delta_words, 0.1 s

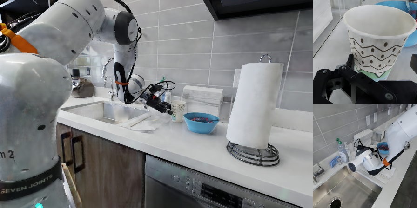R 116 233 866, 88 34 -32, -34 -1 -94, 88. Camera 460, 1 21 98, 100 -3 0

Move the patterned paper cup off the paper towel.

R right 16 down 11 away 8 ccw 2
